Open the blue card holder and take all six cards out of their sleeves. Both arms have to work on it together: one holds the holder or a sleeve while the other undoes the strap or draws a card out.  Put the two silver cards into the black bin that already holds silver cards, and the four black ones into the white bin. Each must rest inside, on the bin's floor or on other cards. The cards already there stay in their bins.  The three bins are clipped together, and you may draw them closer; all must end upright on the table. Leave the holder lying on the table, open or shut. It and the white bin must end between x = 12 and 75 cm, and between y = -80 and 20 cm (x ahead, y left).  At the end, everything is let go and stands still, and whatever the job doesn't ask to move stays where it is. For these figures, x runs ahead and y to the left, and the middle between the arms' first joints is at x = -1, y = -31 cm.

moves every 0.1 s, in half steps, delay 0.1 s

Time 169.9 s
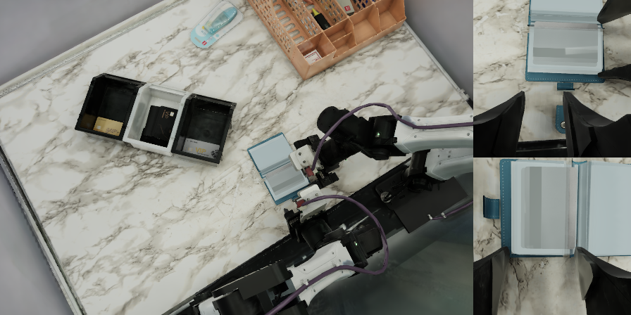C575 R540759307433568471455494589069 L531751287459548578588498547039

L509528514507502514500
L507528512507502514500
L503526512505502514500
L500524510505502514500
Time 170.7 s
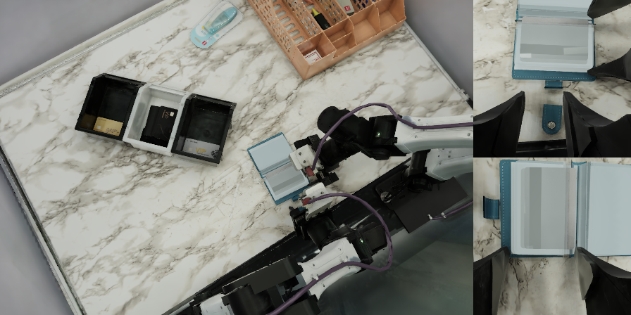C575 R540759307433568471455494589069 L535753288460548578588497547039

L490520506505502514500
L492518504505502514500
L492510502504502510500
L494504500504502506500
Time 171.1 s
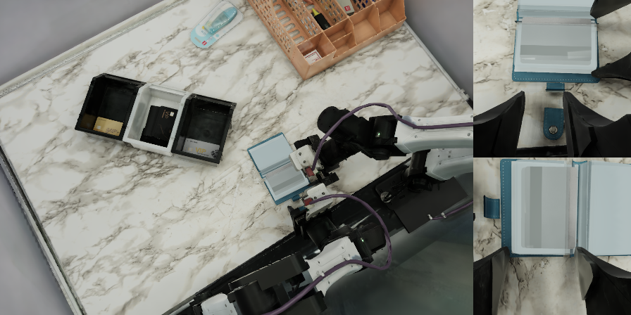C575 R540759307433568470455494589069 L534756289458544579588501547039

L496500500
hold
L494502496
L494504496
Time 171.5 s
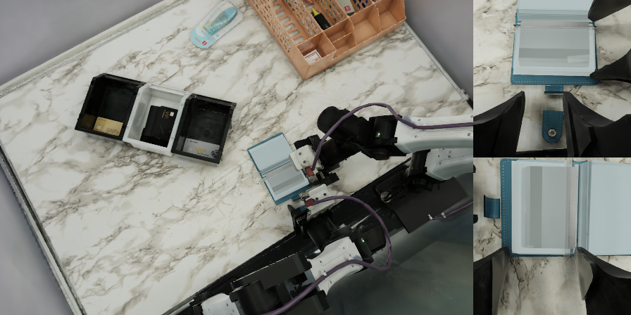C575 R540759307433568470455494589069 L534755289458542580589501546039

L494504496
L496502498
hold
hold
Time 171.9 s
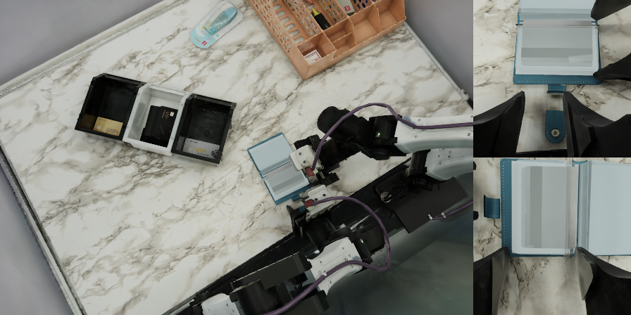C575 R540759307433568470455494589069 L533756289458542580589502546039

hold
R498506498
R498512498
R498512498
R498512500
R498510500
R498510500
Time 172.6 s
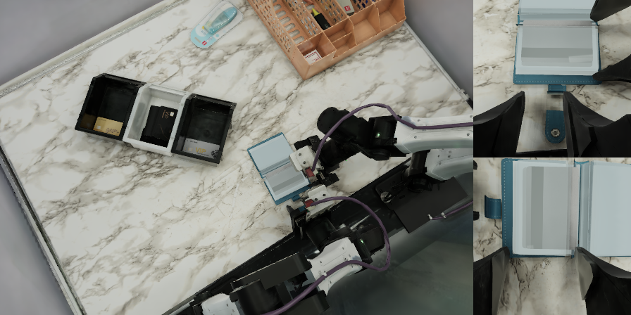C575 R540759306433568470455494589069 L533756289458542580589502546039

R498510500500500500476
R498510500500500500476
R500508500500500500483
R500506502500500500490
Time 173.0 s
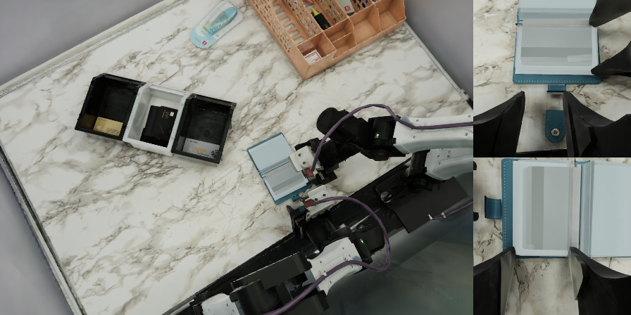C575 R540760306433568470454494589056 L533756289458542580589502546039

R500506502500500500490
R502506502500500498490
R502506502
R504506502
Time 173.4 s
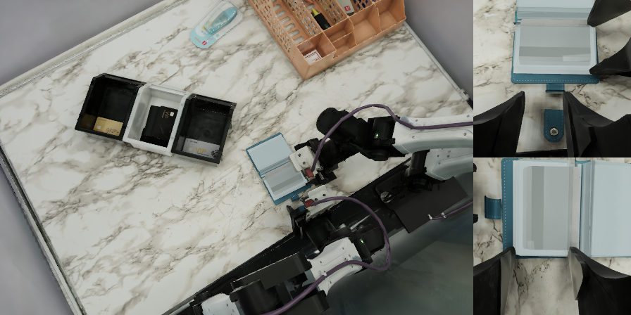C575 R539760306432567470454494589056 L533756289458542580589502546039

R502502504492502494490
R502498506482502489490
R500492508471502483490
R498486508463500478490
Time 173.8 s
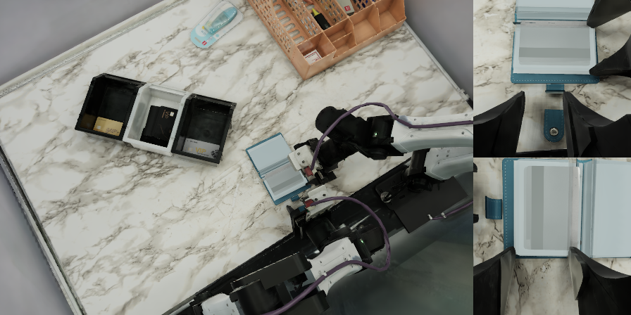C575 R539760306434567467454499589057 L533756289458542580589502546039

R497480512459500476490
R497478514457500476490
R497476514457500476490
R497476516459500476490
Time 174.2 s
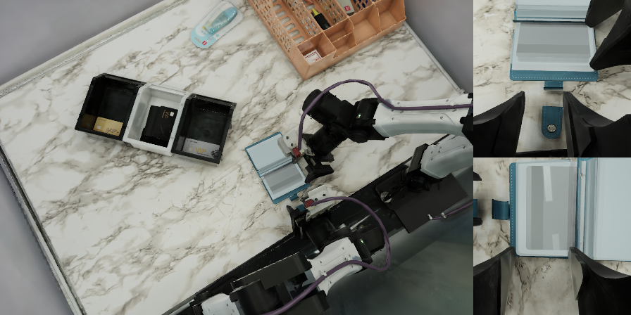C575 R538759307442566453456523587057 L533756289458542580589502546039

R497476516459498478490 L493506516
R497476518461498480490 L487512529
R499480516473498487490 L487512529
R499482516477498487490 L486506535
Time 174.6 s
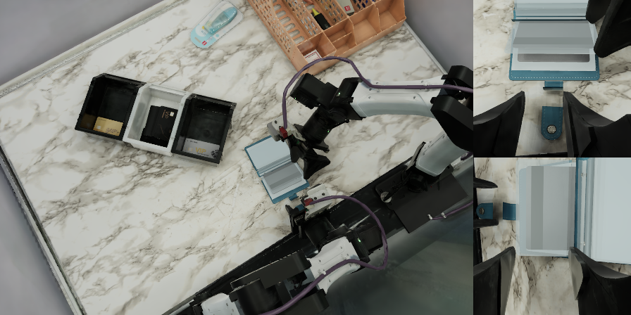C575 R537756309449560438460547579057 L532757290457542580589503546039

R499482518478498489490 L494498534
R497482518477500487490 L496496534
R499484516482500491490 L499494526
R501488514492500496490 L499496524
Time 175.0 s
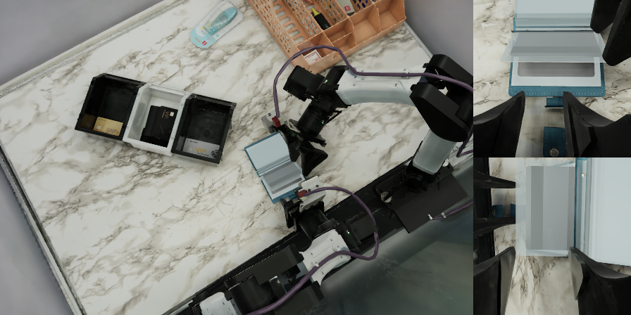C575 R537755310454555431463559572057 L530758294457543580589504546039

R501488512 L497496522
R501490512 L495496524
R499490512 L493496524
R499490512 L495494524
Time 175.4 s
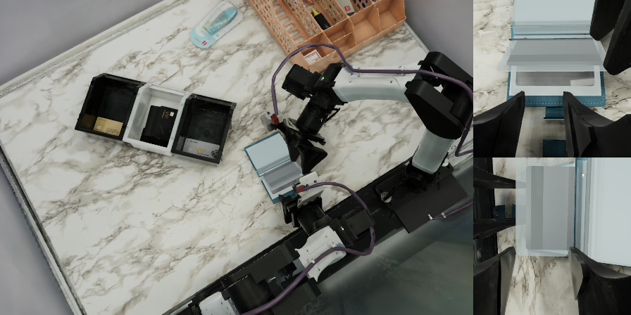C575 R537755310454554429463561570057 L529759296457543580589504545039

R499490512 L497496518
R500492508 L501496512
R502494502 L504494510
R504498498 L504494508
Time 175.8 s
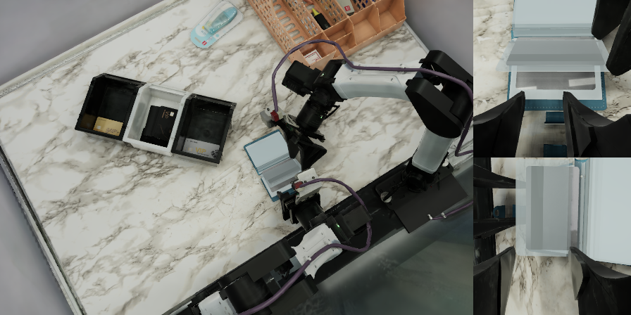C575 R536754312453554430463560571057 L528759298458543580589504545039

R504498498 L502494506
R504498498 L502494506
R502498498 L502496506
L500496504
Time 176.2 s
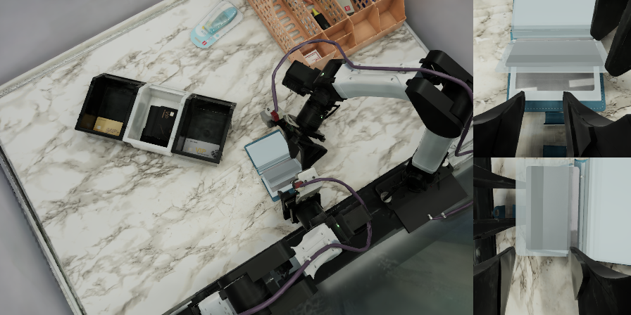C575 R536754312454554430463560571057 L529758299458543580589503545039

hold
hold
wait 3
L491498512
L485496523
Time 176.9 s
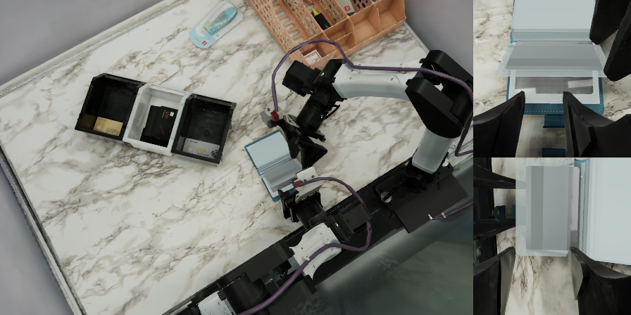C575 R537754312454554430464561571057 L529758299458543580589502545039

R500498498500500500514 L478492533
R500498498500500500514 L482488537
R521488515500502502460 L495490528
R545476530500502502460 L503494516
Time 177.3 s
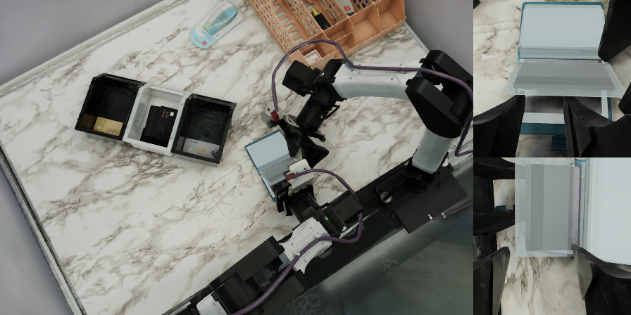C575 R537754312454554430464561571062 L524757303457543579588502547039

R547474532500502502460 L510498506
R530472539509510512460 L506500502
R510472539519516525460 L506500502
R496472548524524533490 L499490518498500498500
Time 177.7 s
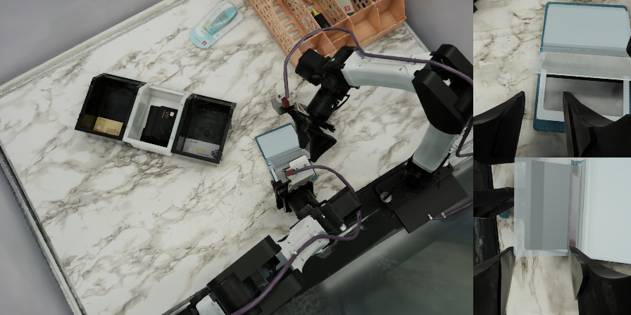C575 R542751318450554433468561573056 L524757305458543580589502546039

R487478555526530537490 L493480532
R477484565526534539490 L488476549494498496500
R469484567526536541490 L491470560492500492500
R472486549518524533490 L495476566490502490500
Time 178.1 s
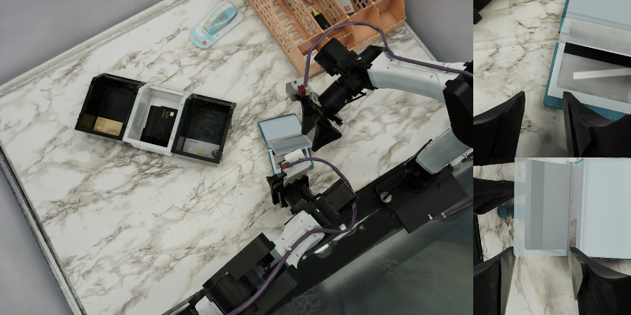C575 R542749325434554448472546584056 L521756308456545578588504547039

R473484531511514525490 L497480566489504487500
R477486517505504518490 L497492564485506485500
R486490503501502514490 L497500564481506483500
R490492500499500512490 L512496537473510477540
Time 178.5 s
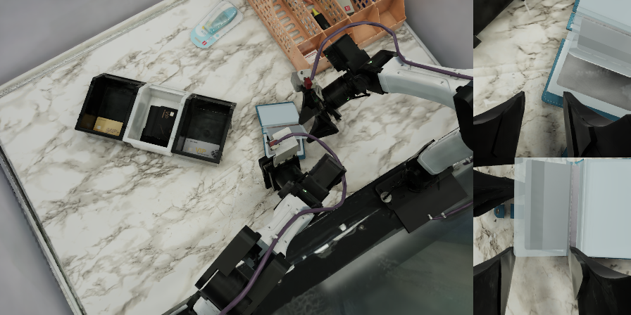C575 R540748330426552458476539589056 L517754317457552573587504549039

R492494498499500512490 L528494509463516472540
R478496503491506512490 L535502484457520474538
R470498503486510509490 L533500476459518474511
R461498510482514507490 L527498473465514478507
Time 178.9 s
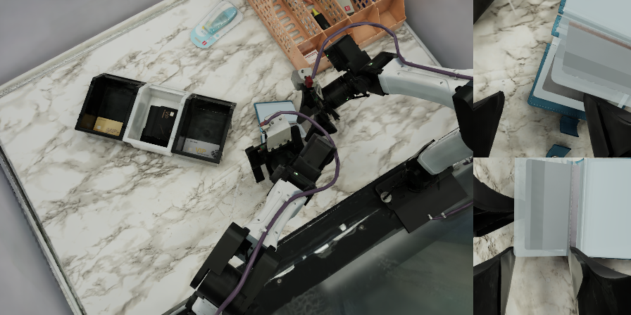C575 R539748331423549459477539589056 L518754319467567566590501544083

R469502511486512505490 L521496479475510485500
R474508509486510501490 L519498483479508487500
R476510505488510501490 L519496487483508487500
R476510505488508501490 L516496493485506487500
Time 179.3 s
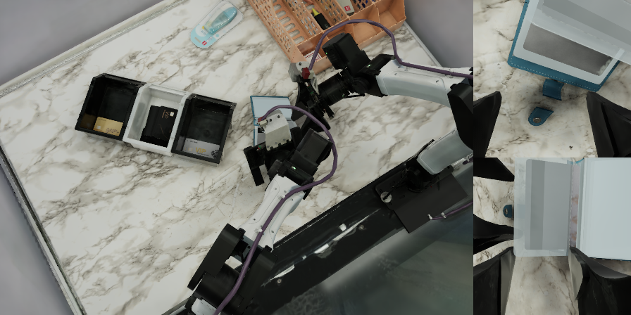C575 R535747333419543461482544588056 L520756316475578558592500540087

R476510503488508501490 L516494495485506487500
R474510501488508501490 L518494495487506487500
R474510501488508499490 L518494495487506487500
R478510499492504500490 L516496497488504489500
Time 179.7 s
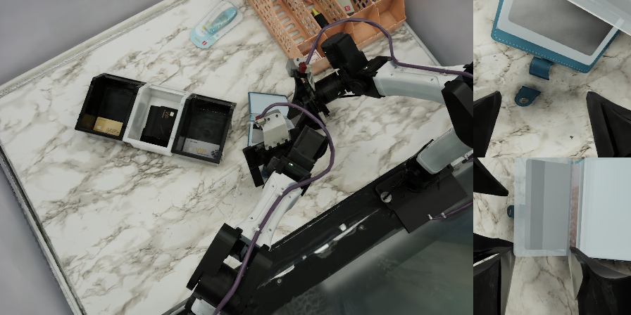C575 R532747334416540464486549586056 L521757314480583553592498538087

R484510499 L514494501492504492500
R488508497 L512492505496502494500
R490508498 L510492504
R492510496 L508492506
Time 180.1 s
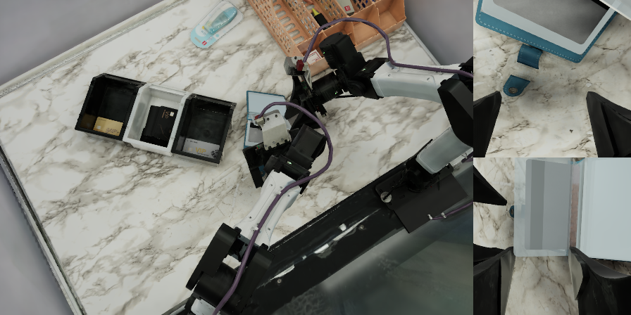C575 R530747335415539464488551585056 L521757313483585550593497537087

R494508498 L508492506
R496506500 L508492506
L504496504
hold
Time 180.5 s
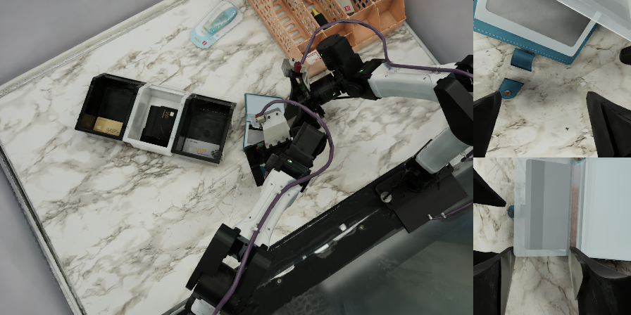C575 R530748334416539463487552584056 L522756314485585550593495537087

L500504498
L500504500
hold
hold
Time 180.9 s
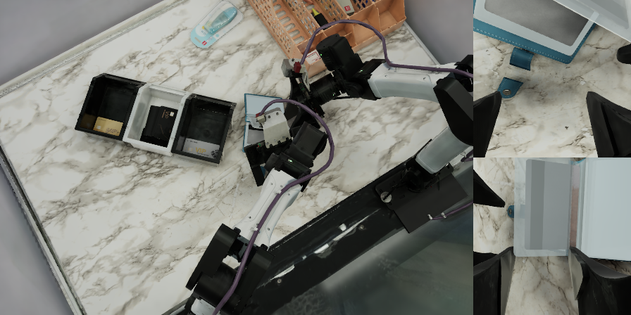C575 R530748334416539463487552585056 L522755314485585550593496536087

L500504500
L500504500
L500504500
L500504500
L500504500
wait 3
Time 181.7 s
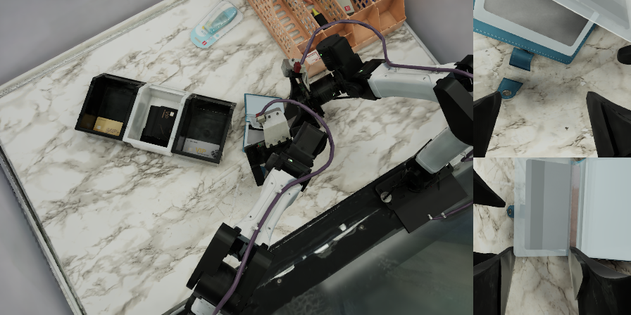C575 R530748334416539463487552585056 L522756314484586549593496536087

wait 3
L501490484512504507473
L499482468524508511473
L498472454535512518481
L500458448543514520500
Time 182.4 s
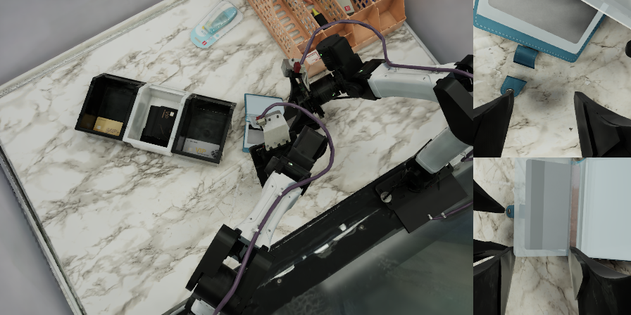C575 R530748334416540463487552585056 L522757311482584551594498535061

R502502494498498498490 L504448462551514518478
R503504486498494494490 L499454470553512518478
R505508476497488488490 L495474474553506518484
R508514466495484484490 L495484478553502518500
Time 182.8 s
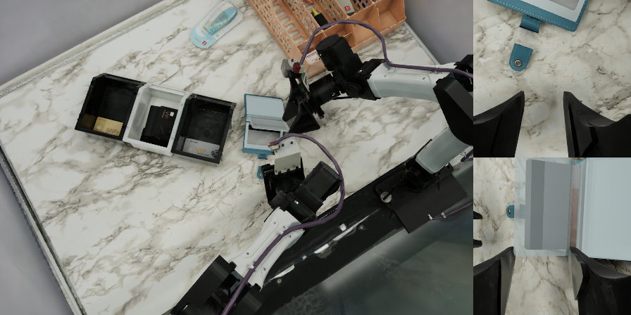C575 R529748333417540462487552585056 L523753302481571568597501526039

R514520459493480478490 L497494482557498515500
R520526453491480476490 L499494486558496511500
R520522463493484480490 L496488496548494506500
R522520463493486480490 L498478506536492500500
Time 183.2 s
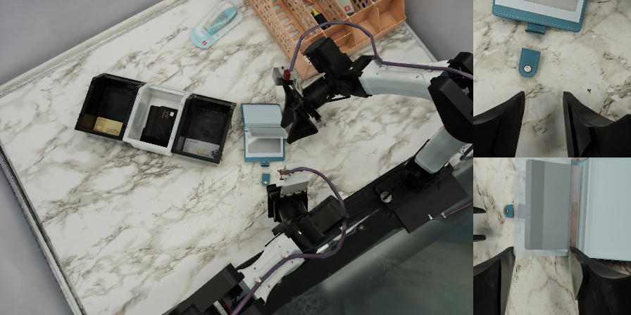C575 R529750329423546455483554583056 L524755296479555581597505522039

R522518467493486480490 L495478512524492497500
R518516467493486482490 L490490504516494501500
R517514473493490486490 L490498498510496502500
R519512473493490486490 L488500495508496502500
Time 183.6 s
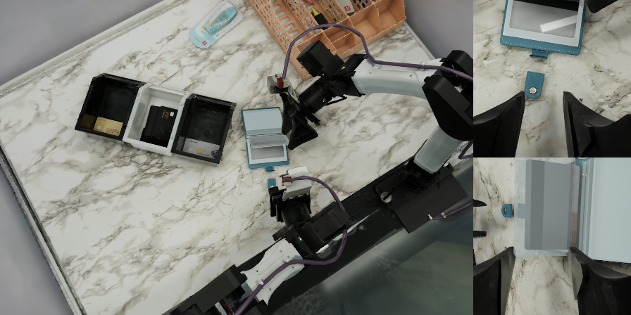C575 R530752326430550449482556581056 L525752298478546586597501524039

R517512475493490486490 L490502494
R515510475493490486490 L494500498
R515510475495490486490
R517508475495490486490
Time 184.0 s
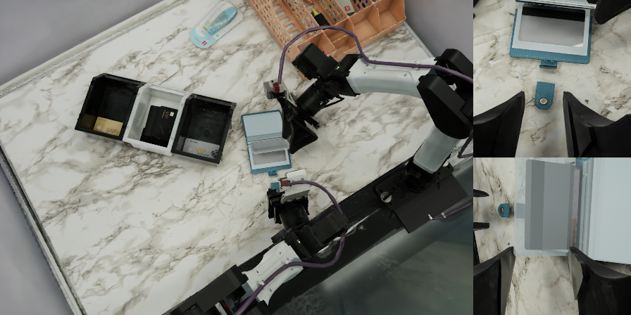C575 R530753324434552446481558579056 L523752298476543587597502526039

R515506479494494490490
R515504485494496492490
R515504487494498494490
R515504489494498494490
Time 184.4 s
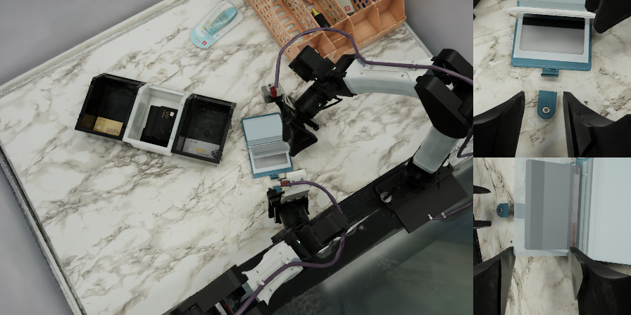C575 R530753322437554444480559578056 L523752298476543587597501526039

R515504489494498494490
R515504489494498494490
R512504491496498494490
R508502492
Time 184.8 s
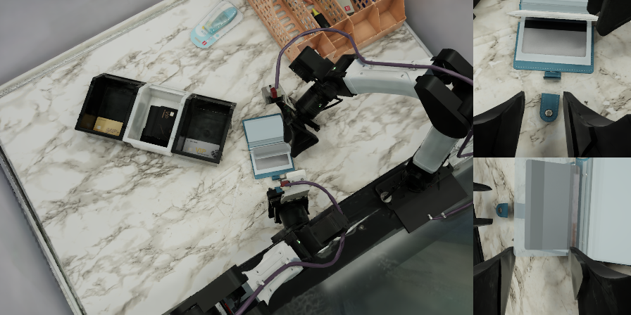C575 R531753321438554443481560578056 L523752298476543587597501526039

R504502494
R502500498
hold
hold
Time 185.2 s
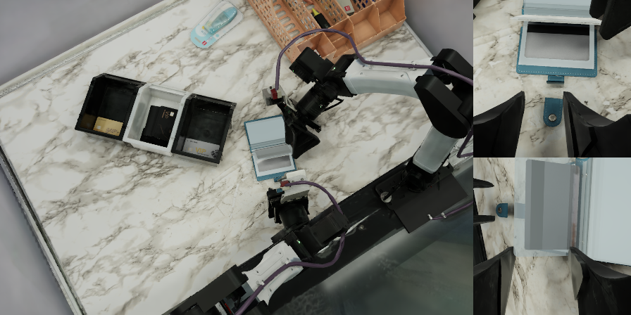C575 R532754321439554442481561577056 L523752298476543587597501526039

hold
L493514524498504500500
L488526549498508500500
L487530569498510500500
L486530583500510502500
L500516582500512500500
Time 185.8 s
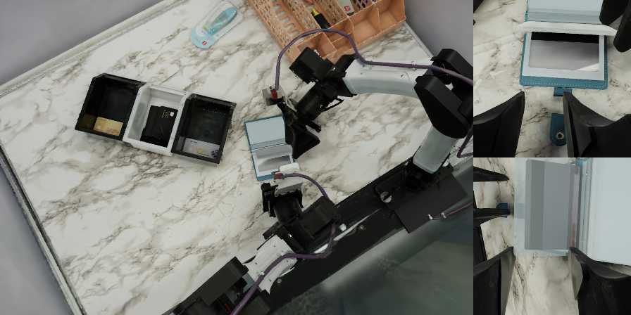C575 R532754321439554442481561577056 L520756303475544586596502526039

L506504578502514498500
R500500500500500500516 L511490573504512496500
R500500500500500500516 L515478571506510494500
R500500500500500500515 L519476557506510494500
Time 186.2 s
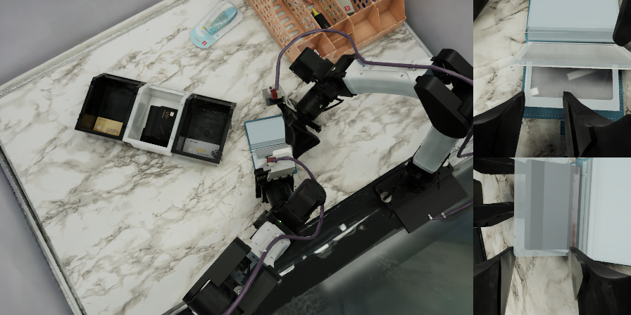C575 R532754321439555442481561577063 L516759311476545586597504524039

L520482541504508496500
R514494505 L519488529504506496500
R526488507 L517490525504506496500
R551478514 L515490523504504496500
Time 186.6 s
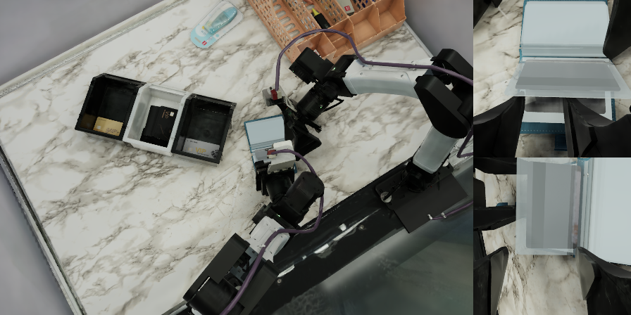C575 R533754320440555442481561577071 L517758315478545587597503523039

R573468519 L515488523504504496500
R559464531508514510460 L512476543500502496500
R535464530513524517460 L507466556498502496500
R513472525517530519460 L497472570490500498500
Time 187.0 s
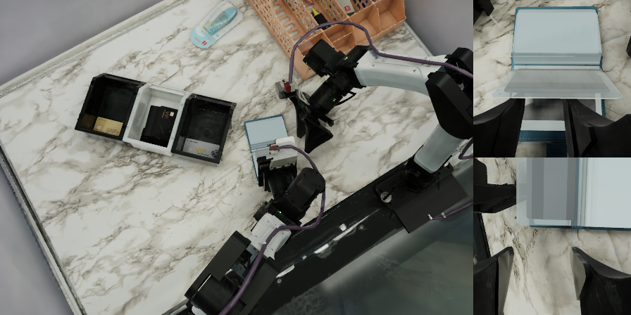C575 R540751324438556445483559579046 L519756319480544588598501521039

R497480532519534521486 L489490566480502499500
R488484545521540523491 L483520557466504502500
R485486555523544523500 L482540549458506502500
R485484559523546523500 L489538512448512498540
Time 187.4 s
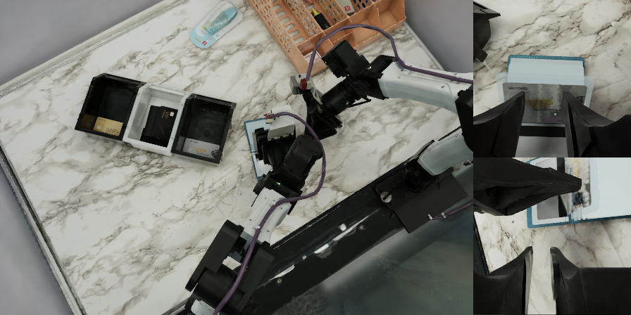C575 R542748326427554458489551585020 L518750333481547586597497523039

R481478563525546523500 L497528474442516493540
R469486567513542521480 L504524446440518491538
R461492568503536518480 L509520438444516491511
R459500564495530516489 L507516440452512490507
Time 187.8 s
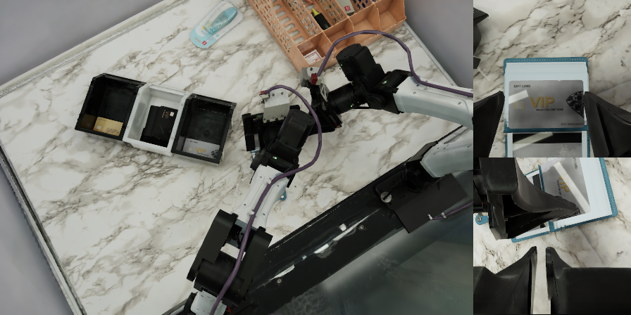C575 R539747331417549476499543590006 L518753336487565575598499518083

R472502549493522512500 L500512450464508492500
R476500543495518512500 L500514456468504493500
R480496539497516512500 L500510464474504493500
R480496537495516512500 L501506470476502493500
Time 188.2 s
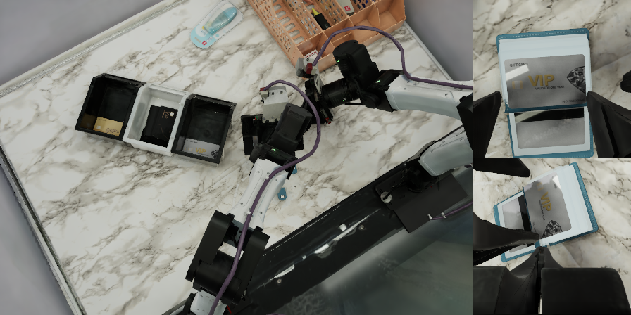C575 R535748336413546481505547588000 L519754331493577564599498512087

R482496533496514510500 L499508472478502495500
R482494533496514510500 L499512472478502495500
R483494531498512510500 L499516472478502495500
R482492533498512510500 L497518472478502497500
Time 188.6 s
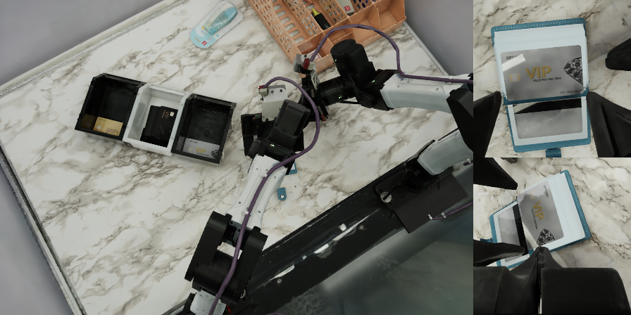C575 R532750338412544482508550586000 L519754329497581559599496510087

R485490531500510510500 L497516476482500497500
R489486530502510510500 L497512480486500499500
R491482528504508510500 L497510482488498499500
R493482526504508510500 L497508486490498500500
